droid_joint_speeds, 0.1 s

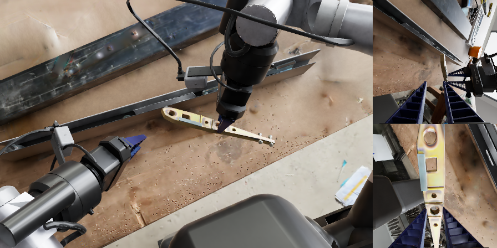R joints 71 -148 -82 -98 -144 76 -110, 285 -123 164, -36 44 -82, 72 -43 -54, 30. L joints -56 88 -27 -143 96 52 -14, 304 55 236, 34 -62 -71, 34 -62 71, 32. Camera 189 -1 891, 17 -7 -98, -38 -92 0

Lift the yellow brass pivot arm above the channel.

[0.07, -0.42, 0.17, 0.73, -0.68, -0.04, 0.53, 1.00, 0.00, 0.00, 0.00, 0.00, 0.00, 0.00, 0.00, 0.70]
